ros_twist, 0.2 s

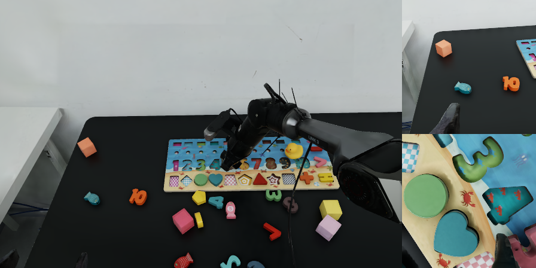R 494 -19 31, 18 28 -94, 82 -57 -2, 40. L 184 285 212, 94 -7 -33, -8 -100 -4, 100. Camera 26 40 642, 68 2 -73, -3 -100 -5

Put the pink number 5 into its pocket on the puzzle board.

right_twist: {linear: {x: 0.000, y: 0.000, z: 0.000}, angular: {x: 0.00, y: 0.00, z: 0.00}}
right_gripper: {position: 0.000}
left_twist: {linear: {x: 0.000, y: 0.000, z: 0.000}, angular: {x: 0.00, y: 0.00, z: 0.00}}
left_gripper: {position: 0.100}
